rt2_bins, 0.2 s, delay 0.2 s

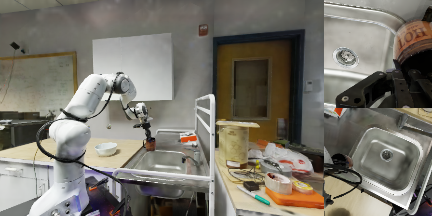R 632 167 91, 10 -27 -96, 79 61 -8, 7. Camera -138 -680 428, 74 67 -4, 67 -74 -1

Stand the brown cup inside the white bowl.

0 121 132 149 127 128 128 255
